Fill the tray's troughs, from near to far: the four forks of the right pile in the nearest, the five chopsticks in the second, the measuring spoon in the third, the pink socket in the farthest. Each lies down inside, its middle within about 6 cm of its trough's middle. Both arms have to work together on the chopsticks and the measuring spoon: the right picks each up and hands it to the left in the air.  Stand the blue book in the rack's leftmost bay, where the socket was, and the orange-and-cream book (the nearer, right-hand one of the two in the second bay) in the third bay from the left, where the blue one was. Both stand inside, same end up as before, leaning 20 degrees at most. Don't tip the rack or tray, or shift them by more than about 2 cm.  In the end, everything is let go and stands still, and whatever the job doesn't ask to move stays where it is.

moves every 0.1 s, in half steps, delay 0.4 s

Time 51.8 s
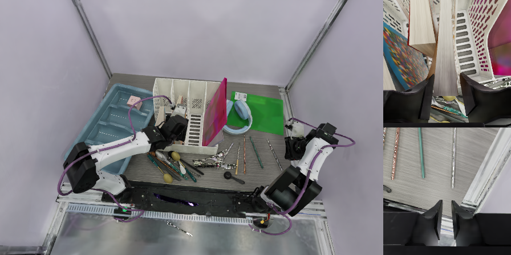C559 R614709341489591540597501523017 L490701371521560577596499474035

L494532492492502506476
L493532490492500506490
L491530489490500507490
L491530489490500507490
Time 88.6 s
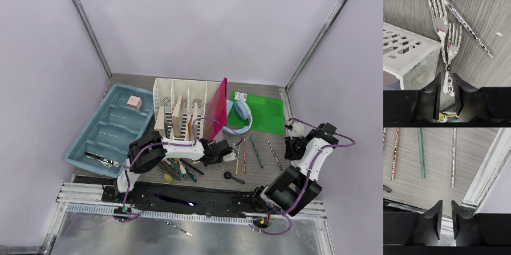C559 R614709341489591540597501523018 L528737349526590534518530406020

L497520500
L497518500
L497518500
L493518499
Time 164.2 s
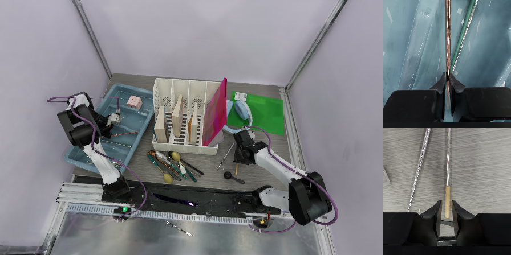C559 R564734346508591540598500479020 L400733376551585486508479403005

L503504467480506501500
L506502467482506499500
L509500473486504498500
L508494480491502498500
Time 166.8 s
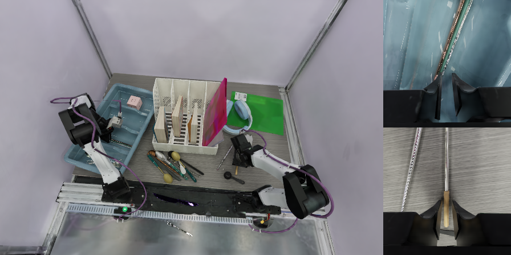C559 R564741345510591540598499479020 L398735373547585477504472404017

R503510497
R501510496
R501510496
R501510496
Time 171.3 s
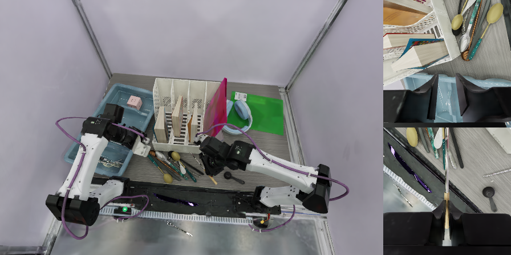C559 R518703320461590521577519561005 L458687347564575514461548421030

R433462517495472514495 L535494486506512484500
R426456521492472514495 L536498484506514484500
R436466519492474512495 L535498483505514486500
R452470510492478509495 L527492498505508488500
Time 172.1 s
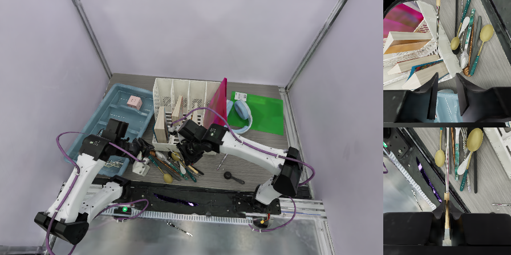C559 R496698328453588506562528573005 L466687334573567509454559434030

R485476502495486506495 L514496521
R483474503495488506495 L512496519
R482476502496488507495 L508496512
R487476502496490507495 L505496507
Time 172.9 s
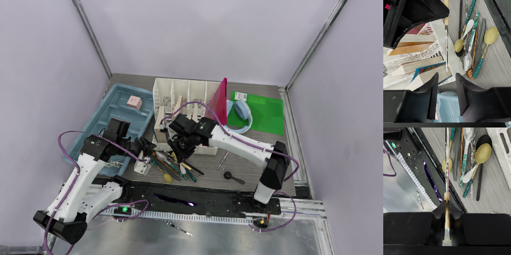C559 R489697329452588500556531577005 L468687336575566510456560434030

R497478500497494506495
R497480500497496506495
R499488499
R501498496
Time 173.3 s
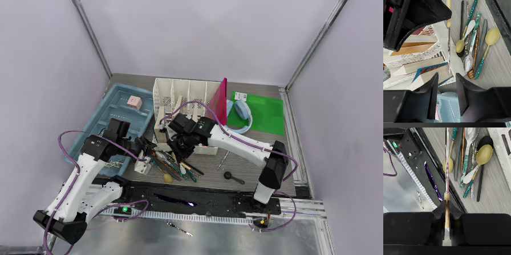C559 R489696329451587499555532578005 L468686336575565510456561434030

R503502497
hold
hold
hold
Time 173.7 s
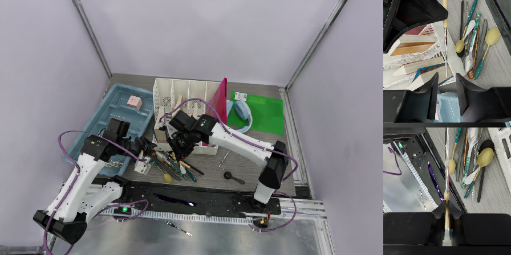C559 R488694329449586497552534578005 L468686336575565510456561434030

L517516502
L531528504
L540536510
L525524520504492501500
L520514532508488500500
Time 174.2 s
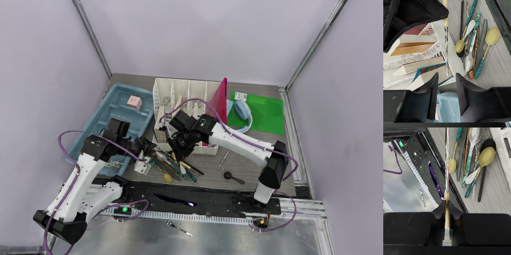C559 R488694329449586497552534578005 L468686336575565509456560434030

L517510532508488500500
L517514529507490501500
L515514525507490501500
L514514526507490501500
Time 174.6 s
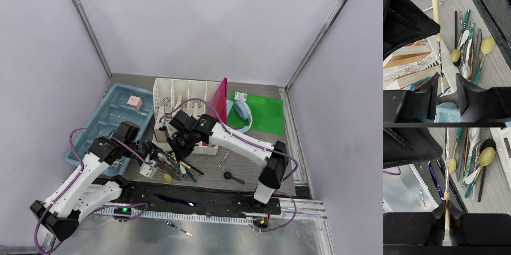C559 R488694329449586497552534578005 L474692334576565503453558434030

L509510525507490501500
L509510525506492503500
L511510524509492502500
L511512521509492502500
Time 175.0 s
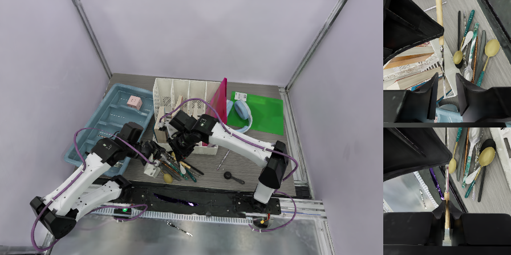C559 R489694329449586497552534578005 L477694335576565504454559434030

L506510520506492503500
L501502523507490501500
L498498523507492501470
L497498521507492501470
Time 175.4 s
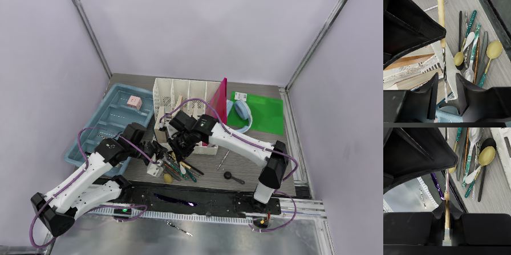C559 R489694329449586496552534578005 L479696335576565504453558434030

L498498520507492501480
L493504513504494504500
L493504513504494504500
L492506512504494504500
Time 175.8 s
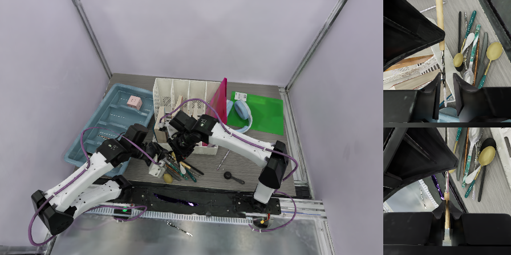C559 R489694329449586496552535578005 L480696336576564506455560434005

L495506509
L495506506
R501498496 L494506503
R501498496 L496506502
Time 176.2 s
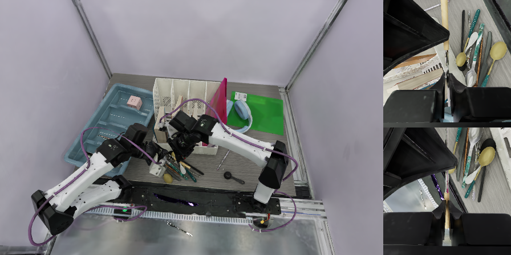C559 R488694329449586497552534578005 L480696337576564507455560434005

R501498496 L497504500
R501498496 L496504499
R501498496 L496504499
R501498496 L496504502
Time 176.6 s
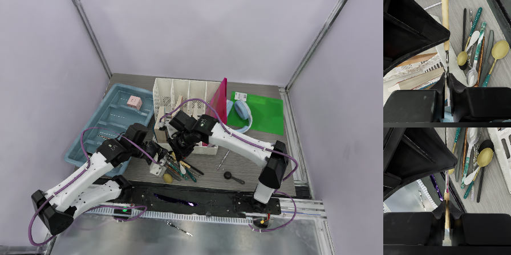C559 R488694330449586498553533578005 L480696337576564508456561434005

R501498496 L497504500
R501498496 L497504500
R501498496 L497504500
R501498496 L497504500
R501498496 L497504500
R501498496497498500521 L496504499
R501498496497498500521 L497504500
R501498496497498500519 L497504500
R494496503 L510490495498504493496
R492496509506500503500 L515482495500506489496
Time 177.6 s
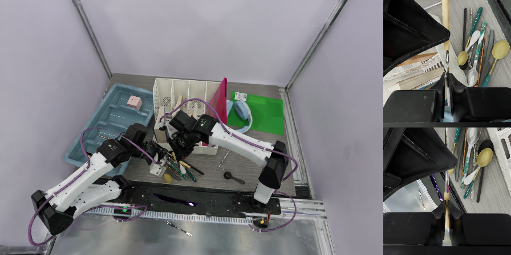C559 R488694330449586498553533578006 L480696337576564509456561434005

R490496510507500504500 L515480495500508489496
R490496510506500503500 L515482495500506489496
R492498509506500503500 L514482497501506490496
R492498509506500503500 L513484498502506491496
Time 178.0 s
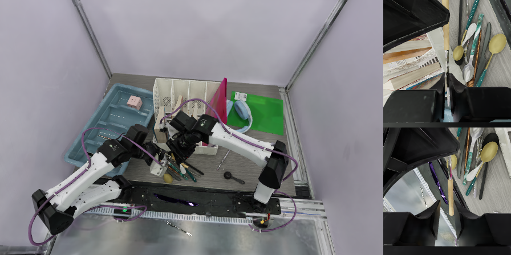C559 R490694328450587494552535578025 L477699338571569511454558432005

R513486498504508498500 L487484520501494501496
R535472489503514494500 L459484541500484511496
R538470486501514493500 L454486544501482514496
R548476468498522490500 L439484539496482519496
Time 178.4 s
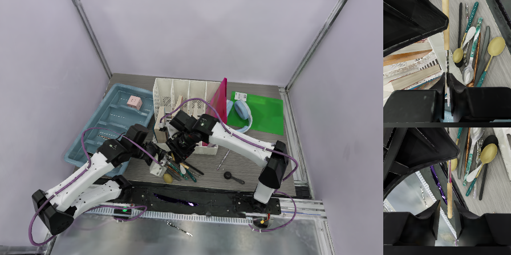C559 R489694328449586495552535578025 L478698337574567508455558432005

R554488457495530487500 L429490530491482522496
R553504451494534486500 L419490529490480523496
R559522445492538482500 L414488519485480522496
R559530448492542482500 L411490505480482522496
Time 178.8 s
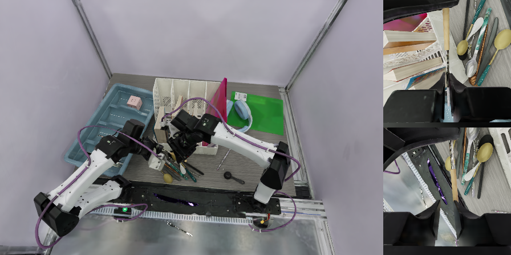C559 R492691329450587499556533576025 L473696344570569515460557428005

R556534457494542483500 L411490496477482519496
R557534465497544486500 L411490496474482517496
R557534474500546489500 L412494495472482515496
R552536480502544491500 L421496495471484514496
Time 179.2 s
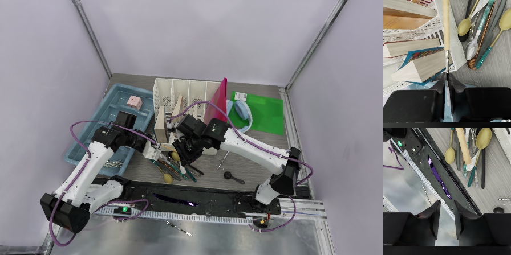C559 R498690322453588505567532567025 L461694351561576521466550420005

R552536485504546493500 L422496499471484514496
R548538490505546494500 L422496504469484513496
R548538492505544494500 L421498509471484514496
R548540495505544494500 L420502516471482514496
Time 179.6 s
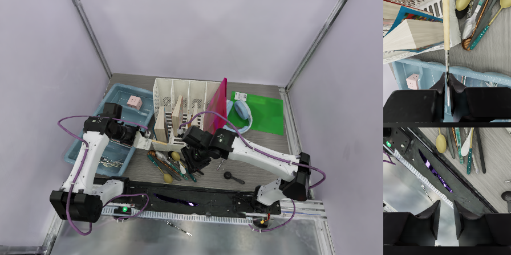C559 R505694317459591511579529554025 L447692355553582522476539411005

R548540501507544495500 L420506519469482515496
R550542502507546495500 L419506523469480515496
R550544505507546493500 L418512527469480515496
R550544508507544493500 L418518527469480515496
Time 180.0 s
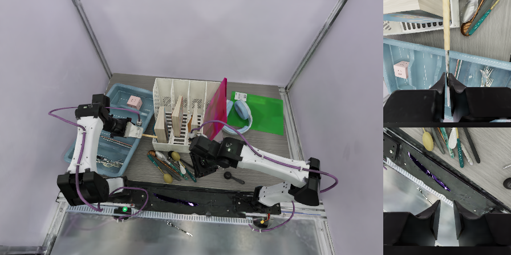C559 R512698315464591520588527540025 L436692361549585519486529405005

R550546511508544491500 L419520526468478514496
R543538510508534491500 L441514511474484514496
R543538512508534491500 L441520505472484512496
R546540515508536491500 L438528500471484511496
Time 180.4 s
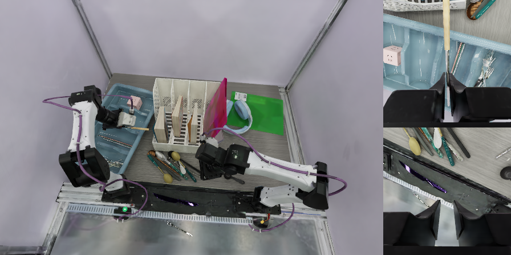C559 R518703315469591528594525524025 L424693370544588515496519402005

R554550518508540488500 L422534507469480510496
R549542515507532490500 L436532501472484510496
R548540522510534490500 L447544489470488505496
R551544528510534490500 L454550482470492503496
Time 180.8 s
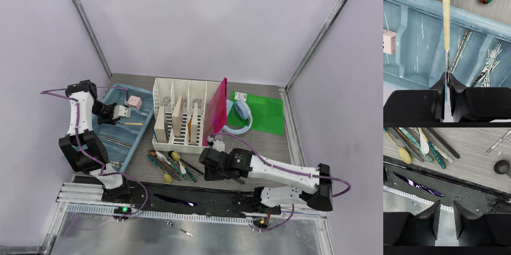C559 R522707316474591534597523510025 L416697376541591512503512401005

R558552532509540487500 L448564482467492500496
R552542526508532488500 L455550483473494502496
R554542530509534487505 L472556474473502500496
R555542535511534488505 L485558467476508497496
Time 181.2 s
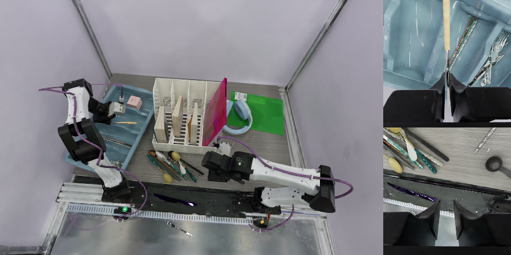C559 R527711317481590538598521499025 L407704379540591506510502401005

R565552541511540485500 L490574458471512493496
R558544532509532487500 L493570455471510493496
R563544532511534485500 L498578452470512491496
R572548531512536484500 L500578456473514494496
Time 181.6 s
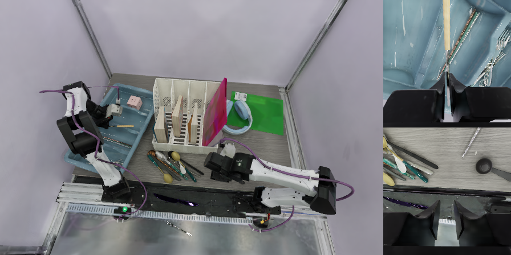C559 R532716321488590542597519486029 L402713380542591500514493401005

R576550530511538483500 L501574457474514495496
R578550545508544480500 L500576459473512497496
R573544559505548480500 L498576460473512500496
R559536552505538483500 L499556463477510501496
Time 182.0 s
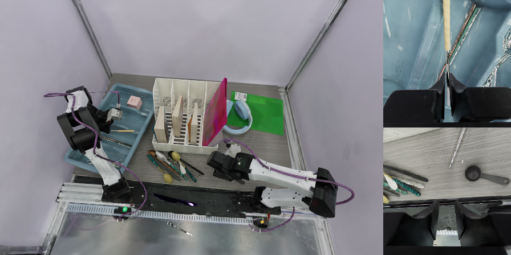C559 R538722325498589545595516473030 L401724378546588492511486402005

R537530551497530483500 L497538465480510504514
R515516549494520489500 L495522468483510506512
R505510554491520489500 L495514470486508506510
R498504552491516492500 L500510465483508503500
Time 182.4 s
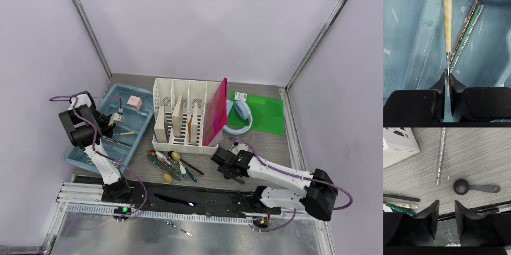C559 R546727333512589544587512453030 L402733376550586486508479403005

R497502533491510495500 L504508460480508501500
R503514514491504495500 L507506463482506499500
R510524501491502492500 L509502470484506499500
R511530497491502492500 L509496478489504498500
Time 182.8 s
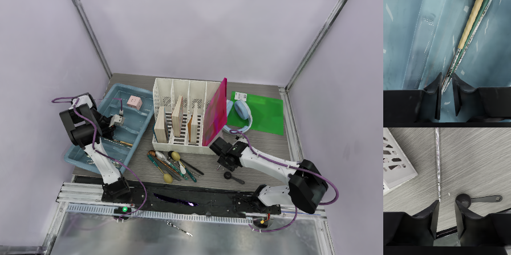C559 R546728342519589541582509443030 L401735377547587486507480402017

R513532495491502492500 L505494488494502497500
R513530495493502493500 L504496496
R513530495493502493500
R514532494493502493500 L502498504
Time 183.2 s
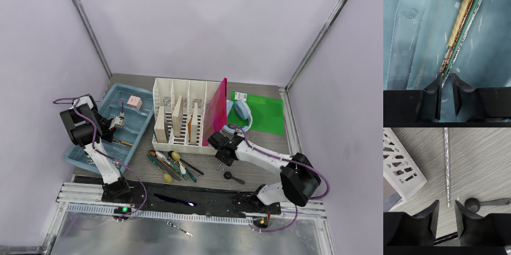C559 R545729345519590539581508442030 L400736373546586479505474404017

R518530489491502492500 L500500506
R521524486493502490500 L500500506
R522520482493500490500 L500500506
R523520481493500490500 L500498506
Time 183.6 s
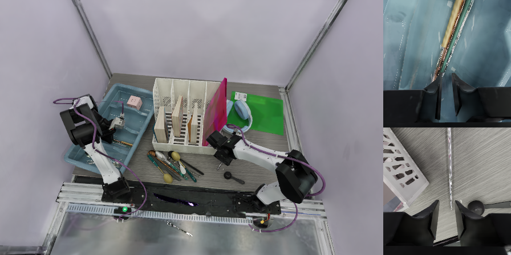C559 R543731347519590539580509441030 L401736371547585477504472404017

R523520481491500489500 L500498506
R523520481491500489500 L500498506
R523520481491500489500 L500498506
R521516484493500490500 L500498506
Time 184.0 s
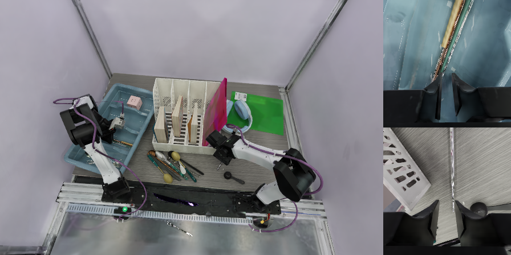C559 R543732348518590539580509441030 L401736371547585477504472404017

R517508488495500493500 L500498506
R510502495 L500498506
R507500498 L500498506
R504498501 L500498506
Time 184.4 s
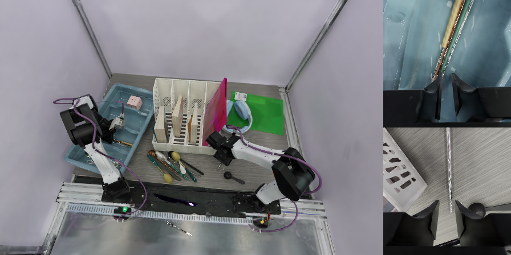C559 R545734346521591537580506441030 L401736371547585477504472404017

R504498501 L499498504
L499500504
L499500504
hold
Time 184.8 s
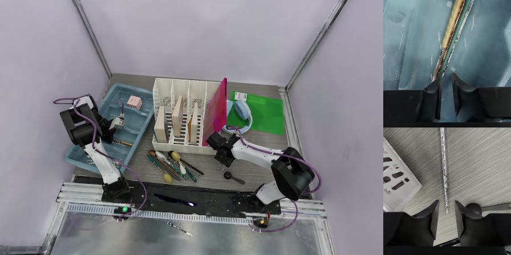C559 R546735345522591535580504441030 L401736371547585477504472404017

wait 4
R501506499
R504512493
R503520494
R497522500
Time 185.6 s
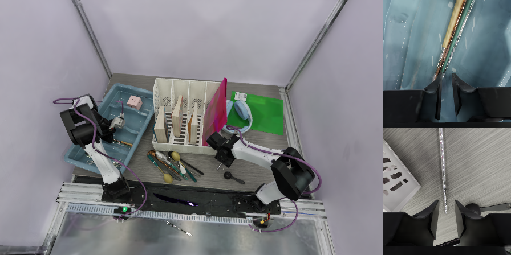C559 R546735345522591535580503441030 L401736372547585477505472404017

R489512509506500505500
R488514510506500505500
R489516509504500504500
R490516507
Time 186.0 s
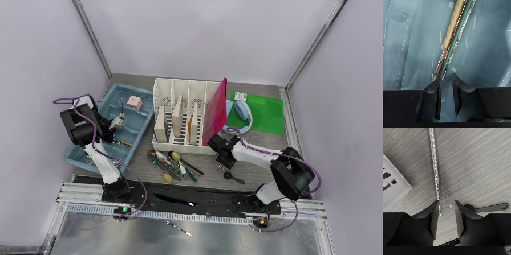C559 R548737343524591533580500441030 L401736372547585478505472404017

R490518507
R490518507
R490518507
R492516506
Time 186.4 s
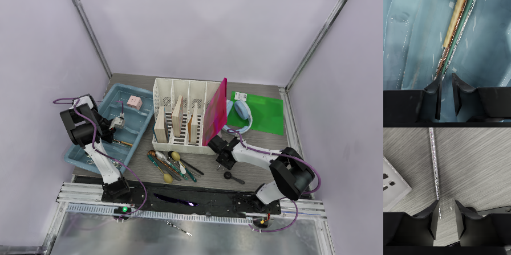C559 R548739343523591535580502441030 L401736372547585478505473404017

R493516505
R493516502
R493516502
R493516502
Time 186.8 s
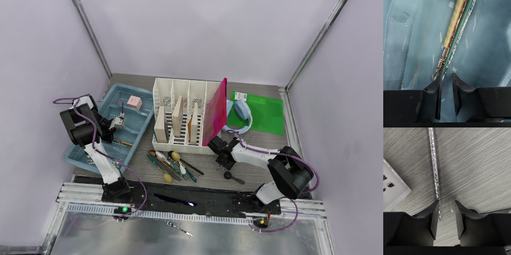C559 R548740344523590536580503441030 L401736372547585478505473404017

R494516500
R494514500
R494516497
R494516497
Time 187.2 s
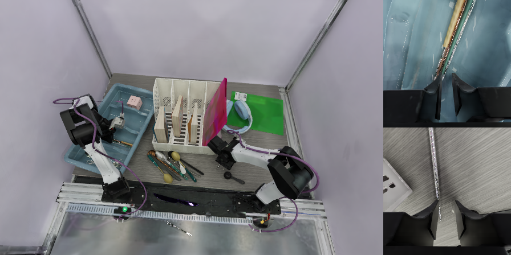C559 R548740344523590536580503441030 L401736372547585478505473404017

R494516497
R494516497
R496516496
R496516496
R496514496
R496514496496500502470
R496516496496500502470
R498516493494500500479
R506516484490500496500
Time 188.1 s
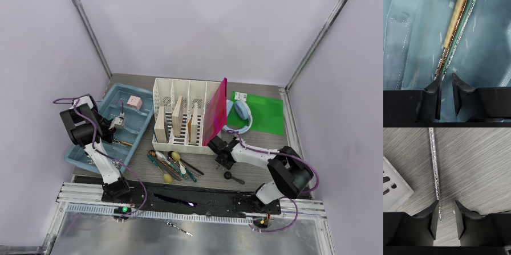C559 R547740345523590537580504441030 L401736372547585478505473404017

R508516483490500496500
R508516483490500496500
R509496484490500496500 L500474500504498501500
R512476487490500496500 L500450500509496502500
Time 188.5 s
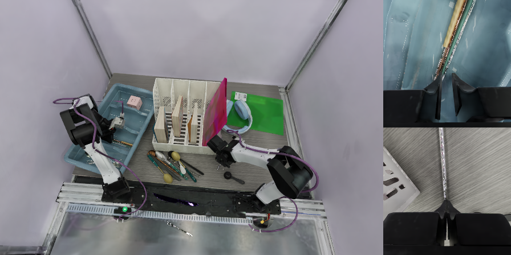C559 R546740347521589540580508441000 L401736372547585478505473404017

R518442481491494498500 L500418500517492502500
R520410475492488500500 L500386500524488503500
R514406458496476507500 L511368502530488503500
R506416443499466516500 L520368499534486502500
R506448437495466514500 L522398493525488499500
R508476420490460510500 L541418491523494496500
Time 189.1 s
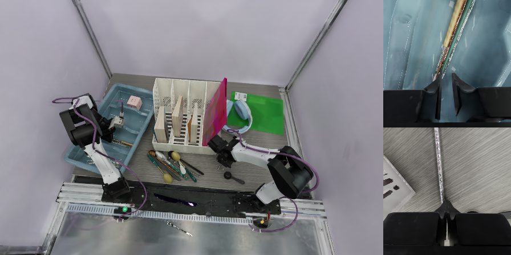C559 R549738344524590536581502441000 L401731373546587482505477403017

R507490413488456508500 L559432492521498495500
R500494421489458509500 L562446495518502495500
R496486425492458512500 L580452490520506494500
R490484428492458514500 L586462487521510492500
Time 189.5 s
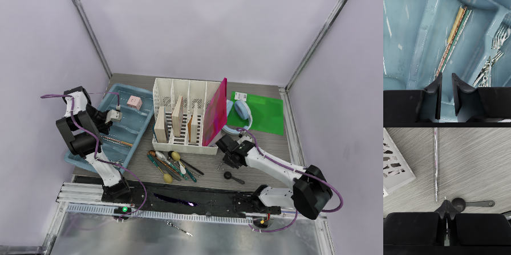C559 R552727339514590541587509451000 L403714375545590498508494401017

R488486434492460512500 L577474484518508492500
R483484436492458512500 L579476483522510491506
R479482437492456512500 L580474481525512491506
R481486444492460512500 L570482480521510489505
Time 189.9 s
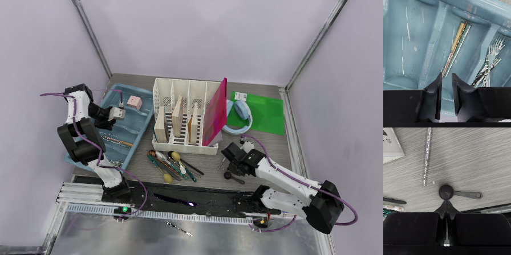C559 R553726329504591541594511468000 L413706375546589505503504400017

R474480449492458512500 L574478476522514488500
R468478452492456512500 L575478472524514486500
R466478457492460512500 L565484473519512488500
R452468466494458516500 L571480468522516488500
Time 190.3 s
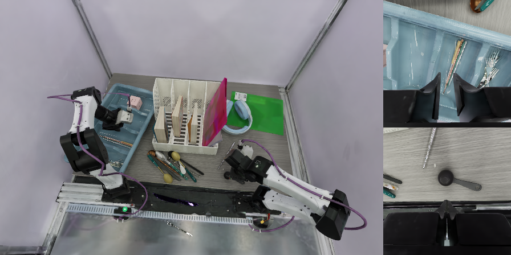C559 R551724321492591540598515486000 L425702371549587508494513401022

R440458474495456517500 L571476468524518486500
R438454481495460517500 L563486471519514488500
R419442493498456520500 L567482466519518488506
R405438502498454520500 L568480465521518486506
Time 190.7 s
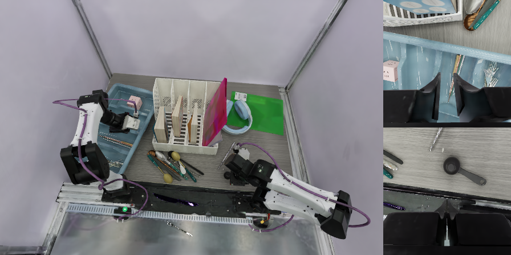C559 R549724316485592536599515502000 L435699367553584512486523404022

R408442505499458521500 L558486467517514488500
R397438511500458524500 L555484464517514488500
R396436515501458525500 L552484467517512488500
R386426520501456525500 L555488464515514487500
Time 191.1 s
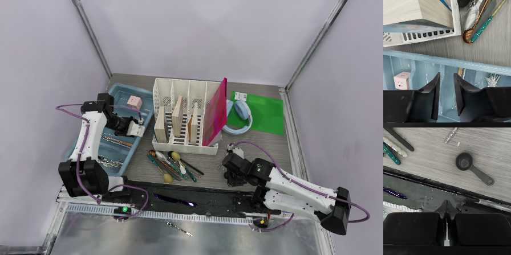C559 R543720315478593530597517519000 L444695362558581513476532408027

R381424523502456527500 L558486458516516485500
R381426523501454525500 L555484458516516485500
R386428520501454525500 L555484458516516485500
R385426519500454524500 L551486457515516487505
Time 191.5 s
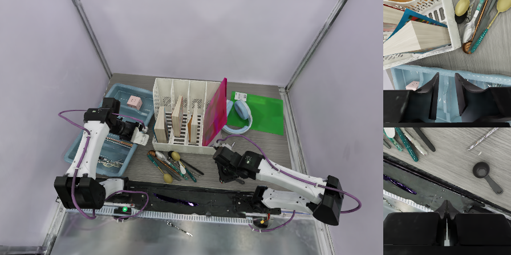C559 R533716317472593524592519534000 L453692355562577514468541414028

R385426519500454524500 L544490456514516485505
R387426519500454524500 L538492456512516484500
R393428515498454523500 L534494458511516485500
R404432509497456521500 L530496462508514486500
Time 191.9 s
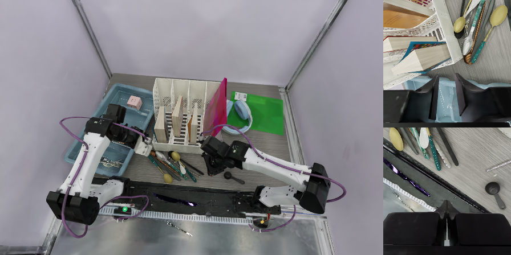C559 R519710322465592518584522549000 L461689347567573513460549423029

R415436503496458519500 L526498469507512487500
R429444497495464517500 L520502478505508488500
R442448492496468516500 L515504490504504490500
R450452489495472514500 L513504498502502491500
